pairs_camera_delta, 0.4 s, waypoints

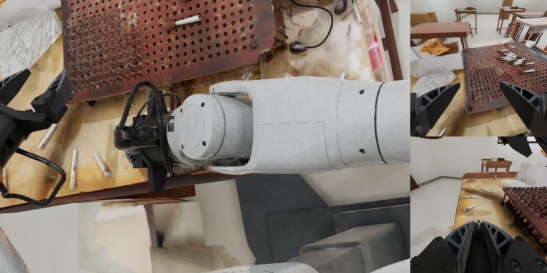R -115 15 821, -58 10 81, -2 -99 11, 17. L -248 -93 780, 36 -75 55, 88 7 -47, 90. Camera 709, -47 -8 -88

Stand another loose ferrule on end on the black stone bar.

R: position x=+24 y=-4 z=-26 rotation rx=+0.8 ry=+5.0 rz=+0.8 grip=+2
